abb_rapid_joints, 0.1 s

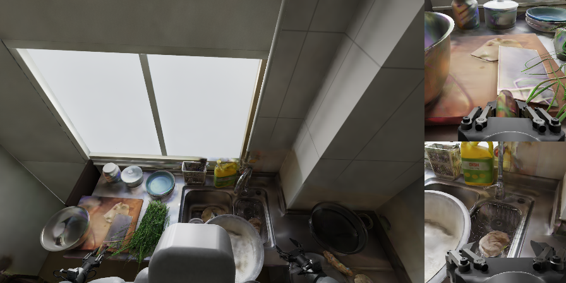R joints 83 -73 -86 116 4 -29 -78, 297 -458 410, 75 30 -59, 38 -92 2, 89. L joints -15 11 118 -96 -73 -39 -1, 275 521 263, 84 -9 -54, -11 -99 0, 32. Camera -58 -62 1542, 68 0 -73, 3 -100 3
T_ROB_R: MoveAbsJ [83.0,-72.8,-85.6,115.6,3.8,-28.8,-78.4], vmax, fine, tool0;
T_ROB_R: g_MoveTo 89.4;
T_ROB_L: MoveAbsJ [-15.2,10.9,118.3,-95.6,-73.1,-38.6,-1.1], vmax, fine, tool0;
T_ROB_L: g_MoveTo 32.2;

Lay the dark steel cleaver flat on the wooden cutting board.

T_ROB_L: MoveAbsJ [-15.2,13.1,116.1,-96.7,-72.2,-36.3,0.0], vmax, fine, tool0;
T_ROB_L: g_MoveTo 0.0;
